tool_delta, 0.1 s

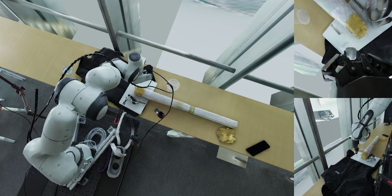R -63 1160 484, 1 100 3, -94 2 -33, 43. Camera 1270, 0 96 26, 100 0 0

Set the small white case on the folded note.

R492529461497503503460
